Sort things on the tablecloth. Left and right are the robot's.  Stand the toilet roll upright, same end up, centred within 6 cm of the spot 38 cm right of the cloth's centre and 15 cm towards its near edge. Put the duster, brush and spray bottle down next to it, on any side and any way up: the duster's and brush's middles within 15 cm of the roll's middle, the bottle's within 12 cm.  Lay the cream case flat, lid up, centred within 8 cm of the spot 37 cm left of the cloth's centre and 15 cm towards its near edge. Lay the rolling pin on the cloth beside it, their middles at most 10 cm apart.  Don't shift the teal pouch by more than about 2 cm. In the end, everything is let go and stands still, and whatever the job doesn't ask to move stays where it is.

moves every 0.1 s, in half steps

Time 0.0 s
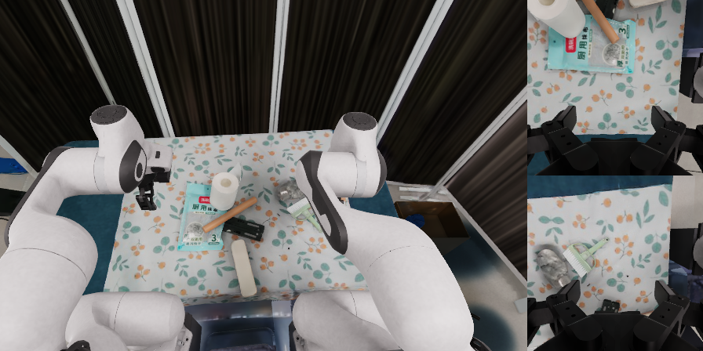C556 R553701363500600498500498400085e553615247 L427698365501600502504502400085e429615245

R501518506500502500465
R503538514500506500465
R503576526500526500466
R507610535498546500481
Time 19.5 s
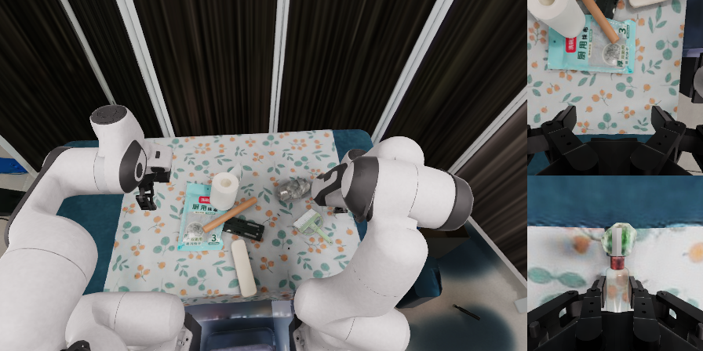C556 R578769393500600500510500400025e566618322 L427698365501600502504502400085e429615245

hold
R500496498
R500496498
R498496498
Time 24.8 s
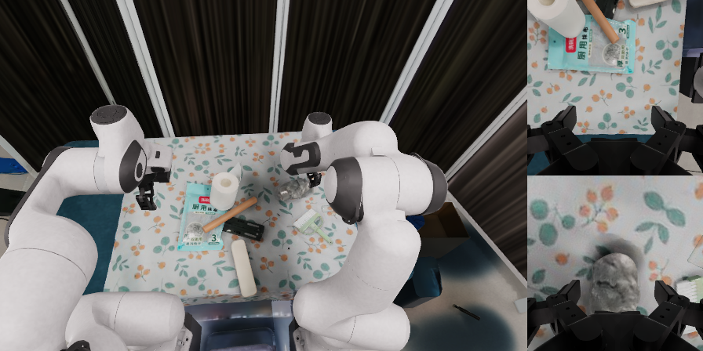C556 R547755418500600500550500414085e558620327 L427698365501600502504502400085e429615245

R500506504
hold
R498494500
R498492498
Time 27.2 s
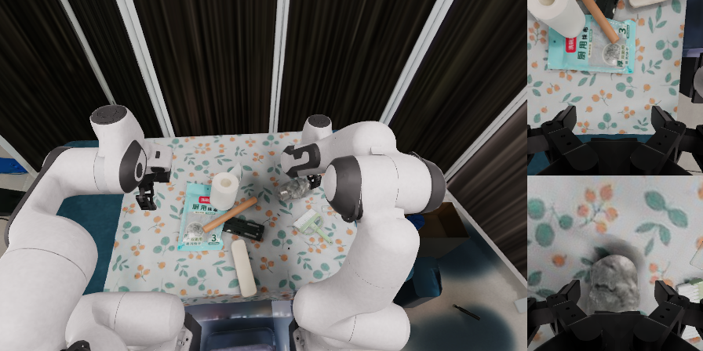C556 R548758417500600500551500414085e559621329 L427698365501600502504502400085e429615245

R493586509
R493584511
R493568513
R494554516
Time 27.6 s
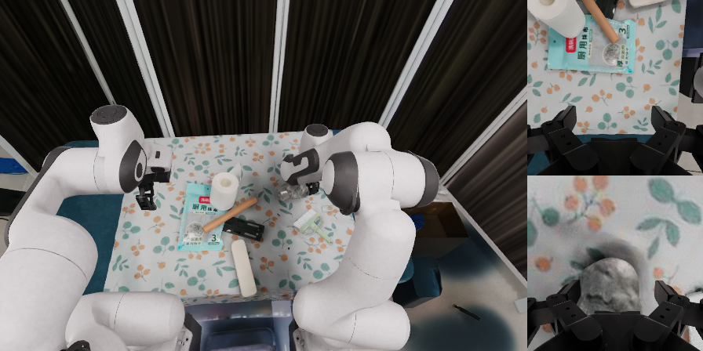C556 R547767416500600500551500414085e559624333 L427698365501600502504502400085e429615245

R496536518
R496526520
R496522520
R496520520
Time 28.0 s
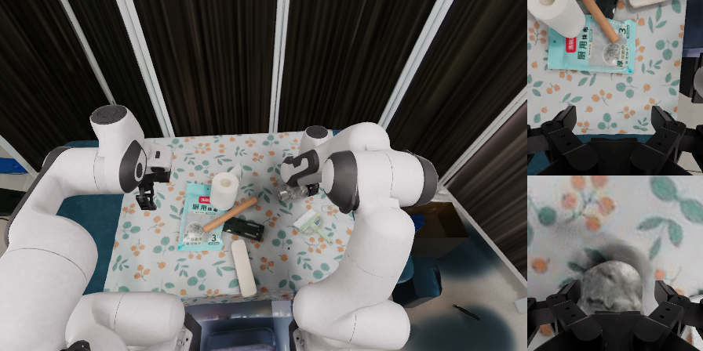C556 R547768416500600500551500414085e559625335 L427698365501600502504502400085e429615245

R496522520
R496522520
R496520518
R497516512
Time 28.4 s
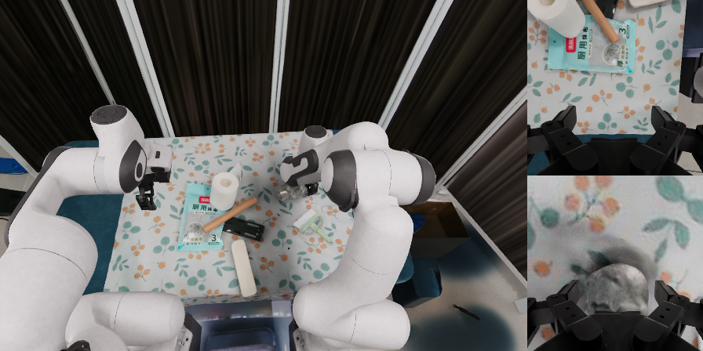C556 R547770418500600500550500414085e559627336 L427698365501600502504502400085e429615245

R497510508
hold
hold
R500492496
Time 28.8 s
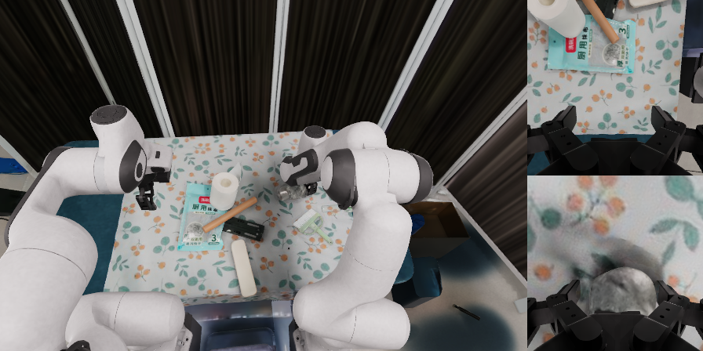C556 R547772419500600499550500414085e560628338 L427698365501600502504502400085e429615245

R502492496
R503494494
R503494494
R503494494
R503494494
R501494494
R501494494
R501494494
R501494494
R501496494
R501496494
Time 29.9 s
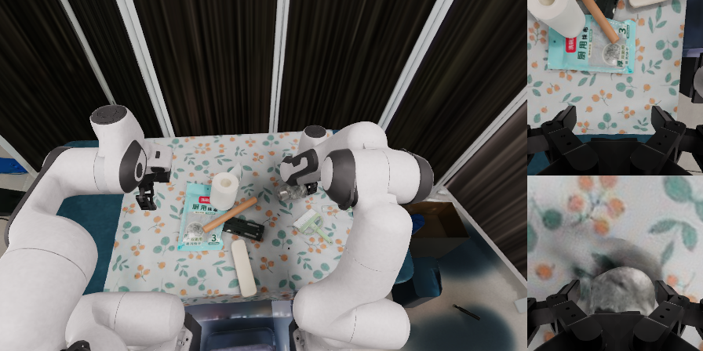C556 R547771419500600500550500414085e560628337 L427698365501600502504502400085e429615245

R500498496
hold
hold
hold
hold
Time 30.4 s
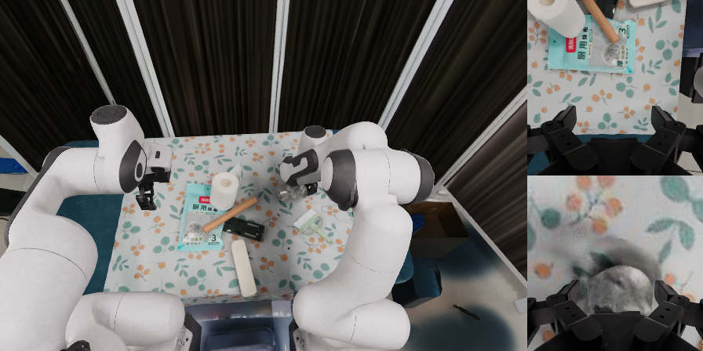C556 R547771419500600500550500414085e559627337 L427698365501600502504502400085e429615245

R500502500500500500460
R500502500500500500460
R500502500500500500460
R500502500500500500460
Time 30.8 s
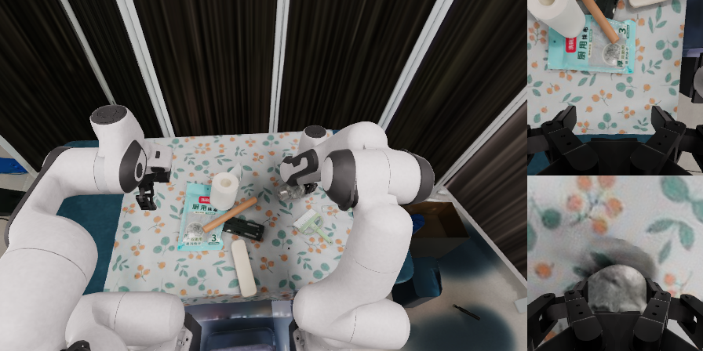C556 R547771419500600500550500414059e559627337 L427698365501600502504502400085e429615245

R500502500500500500460
R500504500500500500460
R500504500500500500460
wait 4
R500480500
R500456500
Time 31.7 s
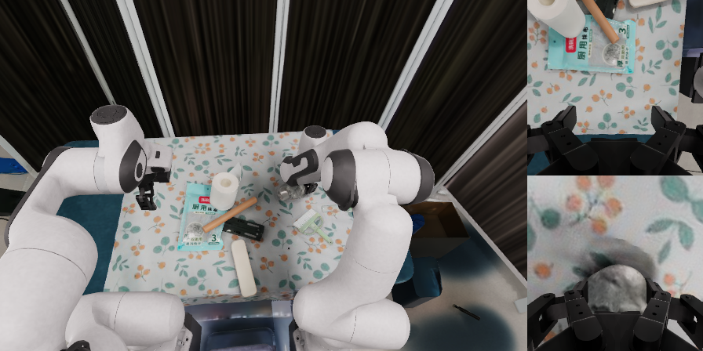C556 R547771419500600500550500414059e559627336 L427698365501600502504502400085e429615245

R509422489
R519390476
R547388434500496502490
R571398397500492504490
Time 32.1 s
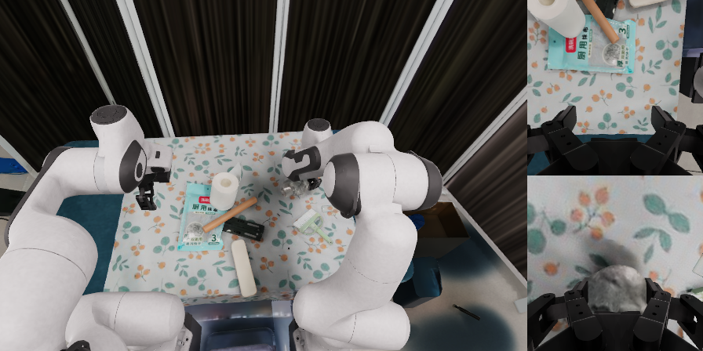C556 R551760416502600500551499414059e559621329 L427698365501600502504502400085e429615245

R594422361499486506490
R606440342499484506490
R607456338501484506490
R604466344504482504490
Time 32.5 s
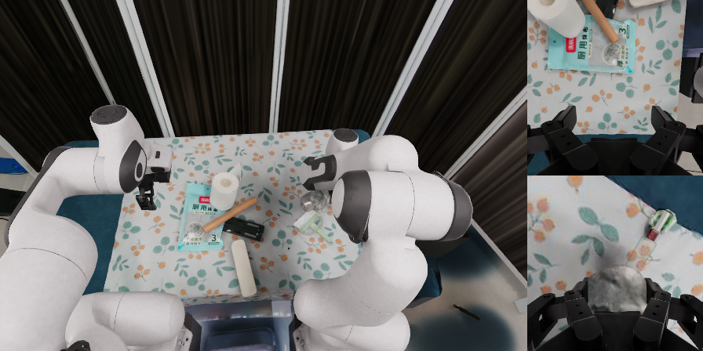C556 R568753395502600497557497418059e559612311 L427698365501600502504502400085e429615245

R604478350506482505490
R603486352506482503490
R601498359508484503490
R600506365508484503490
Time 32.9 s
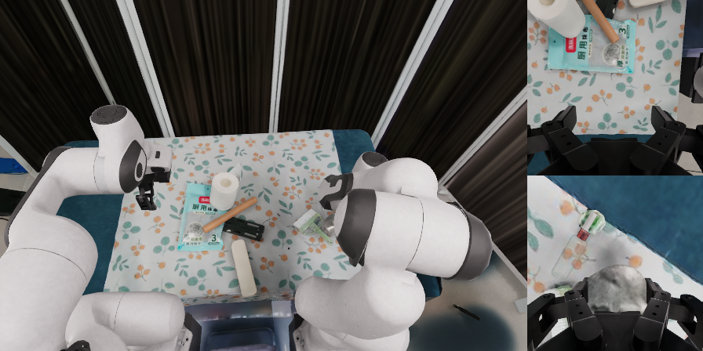C556 R584753373502600497564496424059e558608298 L427698365501600502504502400085e429615245

R588518380508488503490
R581526396508490503490
R557546429508492503490
R538562460506494503490
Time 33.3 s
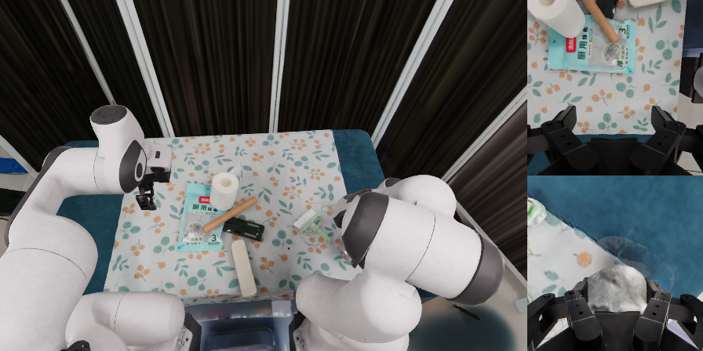C556 R595758357501600499568498426059e560607294 L427698365501600502504502400085e429615245

R520570486504496502490
R510576501
R509570509
R513558511
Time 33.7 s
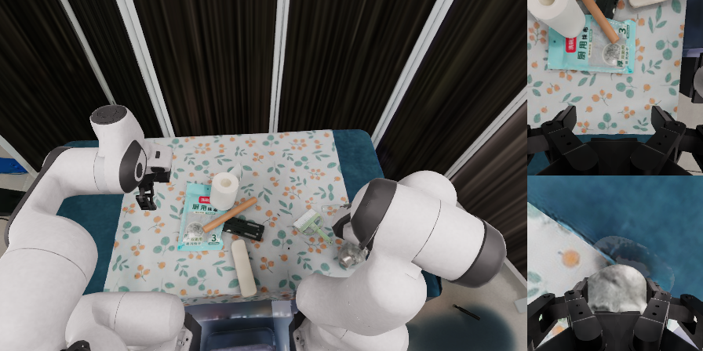C556 R595766354500600499568499427059e564609301 L427698365501600502504502400085e429615245

R515540514
R518524516
R518512518
R518508516
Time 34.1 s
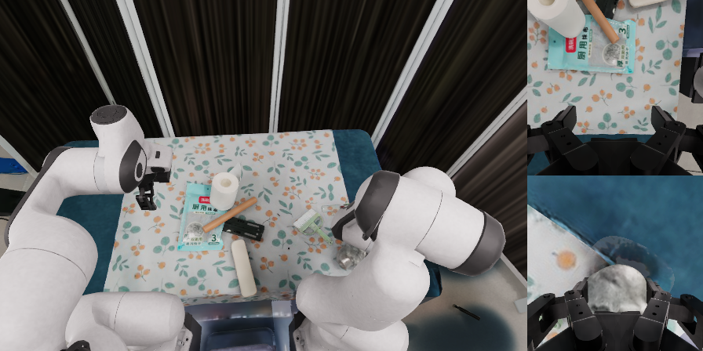C556 R595769354500600499568499427059e567611305 L427698365501600502504502400085e429615245

R518506516
R517506514
R517508512
R511508507
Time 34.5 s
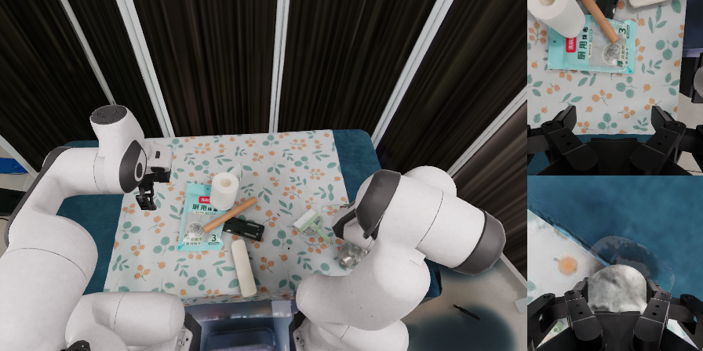C556 R597769355500600500569500428059e567611306 L427698365501600502504502400085e429615245

R506508505
R500506502
R496502502
R496498502
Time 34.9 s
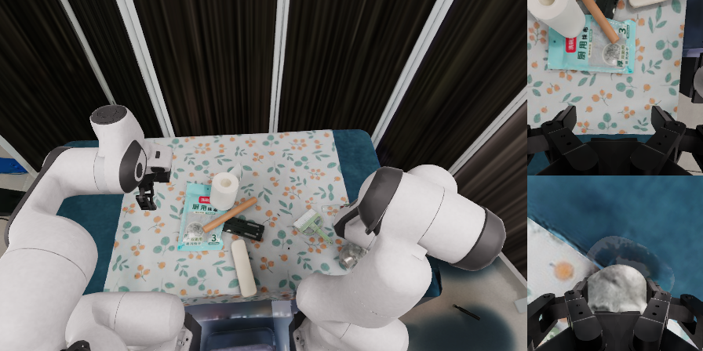C556 R598771356500600499569500428059e569612308 L427698365501600502504502400085e429615245

R496496502
R496494502
R496494500
R498496500
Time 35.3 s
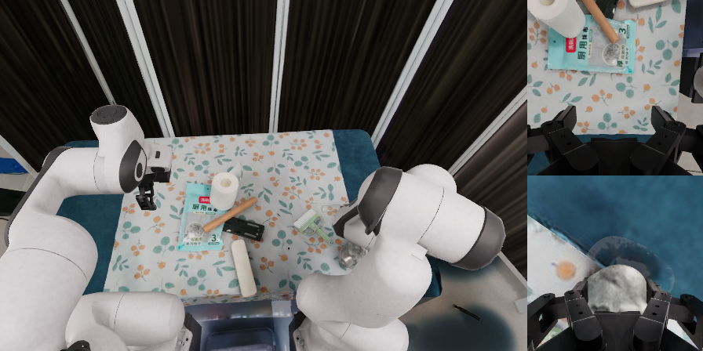C556 R597771356500600500569500428059e569612308 L427698365501600502504502400085e429615245

R500496498
R500496498
R500496498
R500496498
R500496498
R500496498
R500496498
R500496498
R500496498
R500494498502500498525
R500494498502500498525
R498496498500500498525
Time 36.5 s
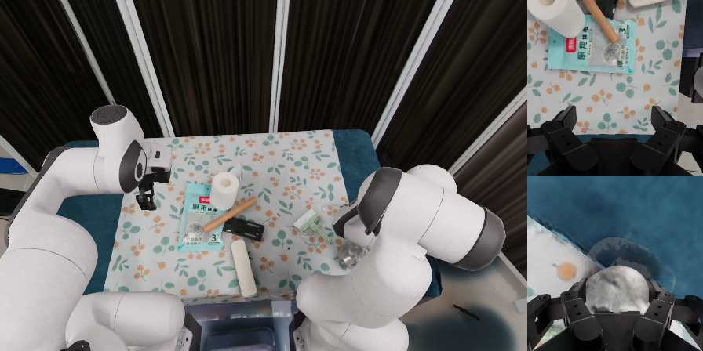C556 R597770356500600500569500428072e569612308 L427698365501600502504502400085e429615245

R498498496500500500520
R496498496500500500507
R498500496
hold
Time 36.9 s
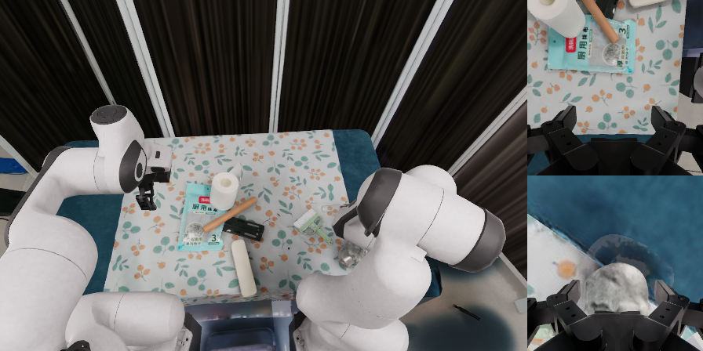C556 R597770356500600500569500428085e568611307 L427698365501600502504502400085e429615245

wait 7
R500478500
R500454500
R496412502
R488374501
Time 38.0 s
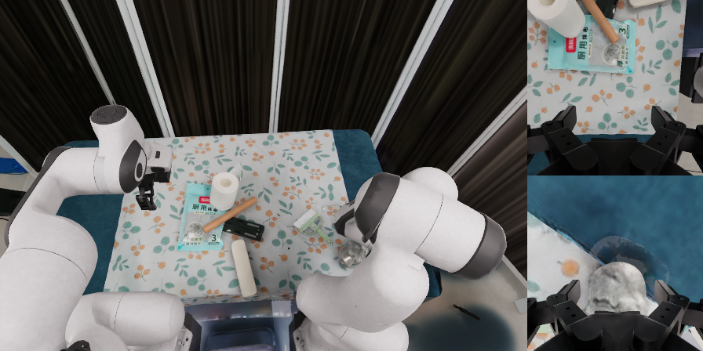C556 R598765356500600500569500427085e564610301 L427698365501600502504502400085e429615245

R450366513500502502500
R409372527
R363394540500506502500
R333418545496508504500
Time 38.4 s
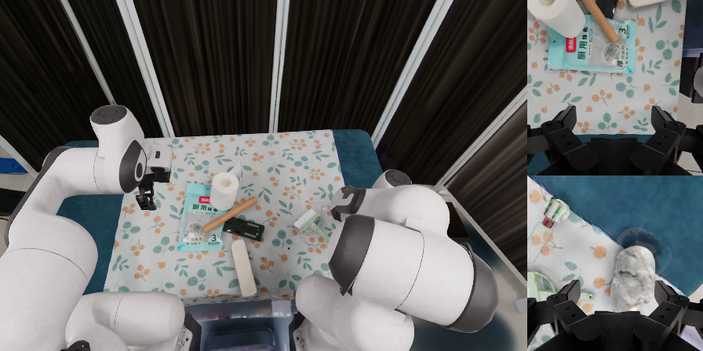C556 R587747361499600500568500426085e552606283 L427698365501600502504502400085e429615245

R320434548493512507500
R322442550493512509500
R325444557493514509500
R329444561493514509500
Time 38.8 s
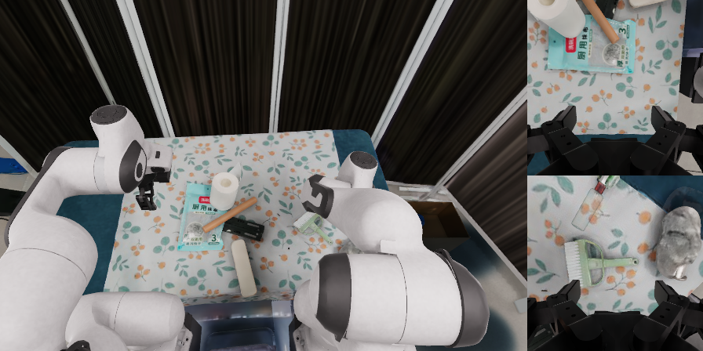C556 R565740367497600499564501423085e546607275 L427698365501600502504502400085e429615245

R327448565491514509500
R323452564491514511500
R318460566491516511500
R316472568489516513500
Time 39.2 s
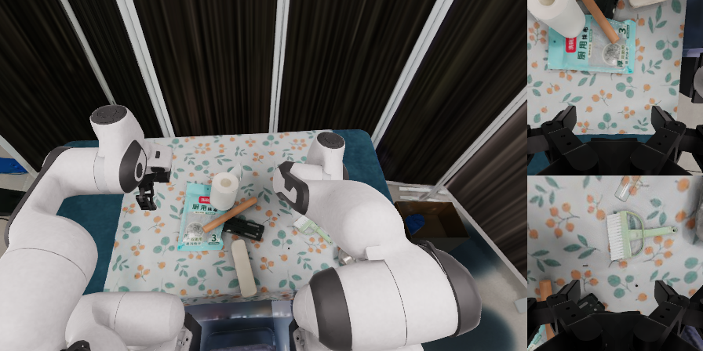C556 R538730376494600499558502419085e544607275 L427698365501600502504502400085e429615245

R312484569486514515500
R308496571486514515500
R305504575484514516500
R303508575484516516500
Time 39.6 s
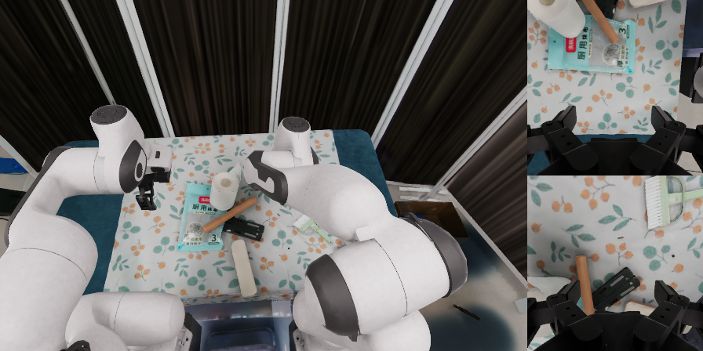C556 R513726385490599498553504415085e544607284 L427698365501600502504502400085e429615245

R307512575484514515500
R312514573485512513500
R339532564487508509500
R366550557489504505500
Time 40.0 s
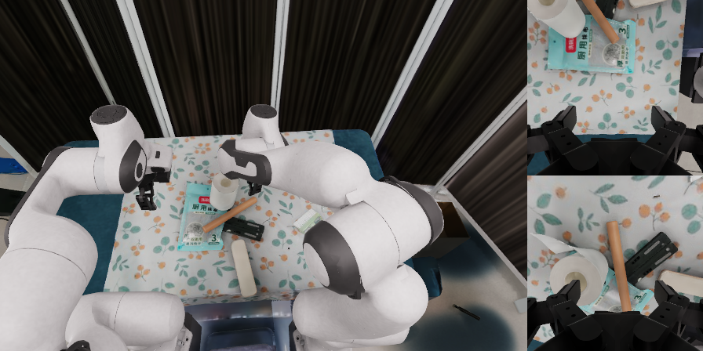C556 R488725392483598495548504412085e544609300 L427698365501600502504502400085e429615245

R407562541492502503500
R439568530494502501500
R464554520
R478538516
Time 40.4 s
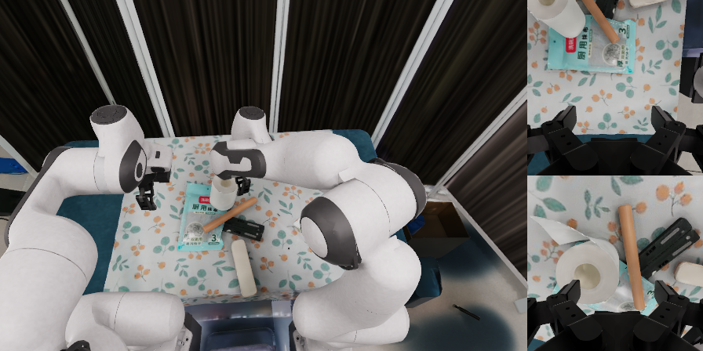C556 R480732395481598493547503412085e544612310 L427698365501600502504502400085e429615245

R482522514
R483514512
R485512513
R485514511
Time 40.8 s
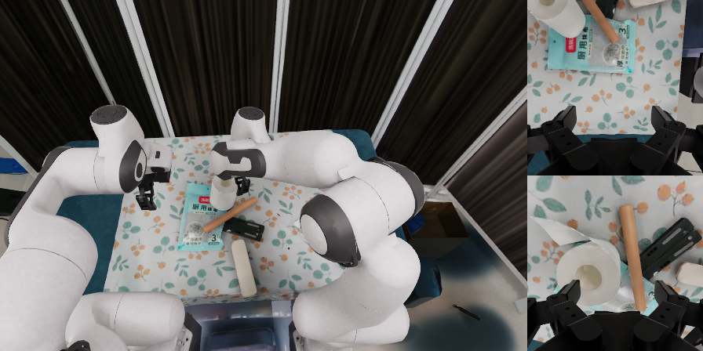C556 R480732396482598493547503412085e544612312 L427698365501600502504502400085e429615245

R485514509
R487514507
R493510505
R499506506
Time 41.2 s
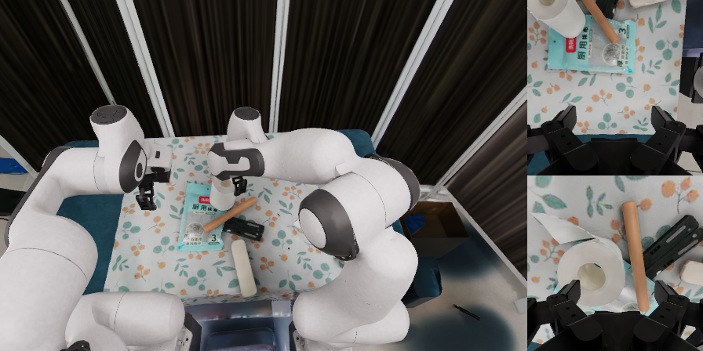C556 R478734397482598492547502412085e543613314 L427698365501600502504502400085e429615245

R502500502
R504496500
R504494498
R502494496
R502494496
R504496496
R504496496
R504496496
R504496496
R504496496
R504496496
R504496496
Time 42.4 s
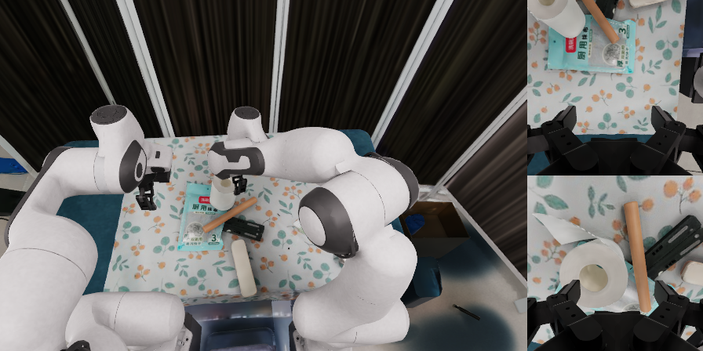C556 R478734397482598492547502411085e543614315 L427698365501600502504502400085e429615245

R504496496
R505500494
R505502494
R503502494
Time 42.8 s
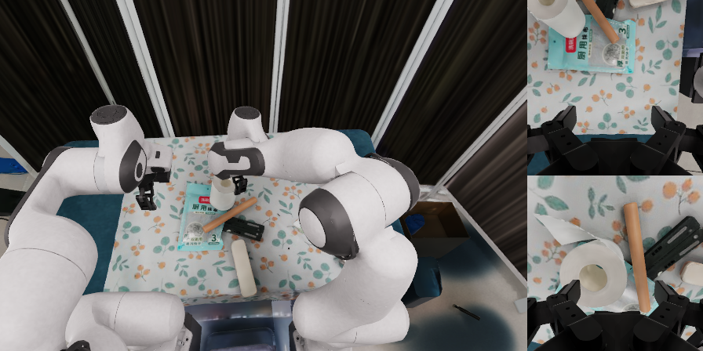C556 R478734397482598493547502412085e543613315 L427698365501600502504502400085e429615245

hold
hold
hold
R498500500500500500469
